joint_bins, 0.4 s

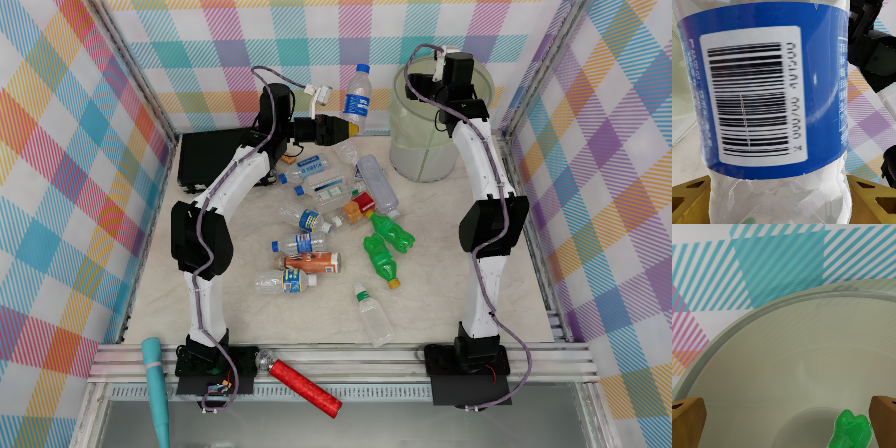R joints 6 127 132 -29 0 5, 638 -236 318, 91 10 -40, 7 -99 -9, 82. L joints -21 118 108 -5 60 -30, 461 -29 332, 13 -98 -12, -71 -18 68, 57. Camera -159 -1 970, 50 1 -87, 0 -100 -2

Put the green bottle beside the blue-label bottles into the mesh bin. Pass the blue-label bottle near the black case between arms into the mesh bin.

128 129 130 127 129 128 227 128 129 129 128 128 128 93
